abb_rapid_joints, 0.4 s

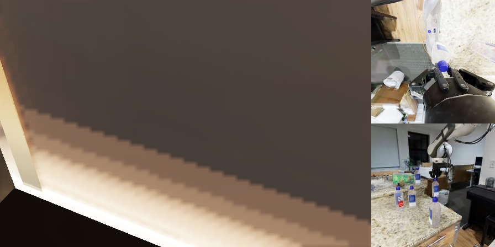R joints 1 15 -8 -108 4 135 -8, 665 -72 197, 20 -2 -98, 0 100 -2, 30. Camera 129 945 849, 31 -68 -66, -91 -41 0
MoveAbsJ [0.6,15.5,-7.5,-107.8,4.0,134.7,-7.7], vmax, fine, tool0;
g_MoveTo 30.0;

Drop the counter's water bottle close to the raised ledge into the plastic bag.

MoveAbsJ [-2.7,13.4,-8.3,-116.0,7.4,141.6,-14.6], vmax, fine, tool0;
g_MoveTo 0.5;
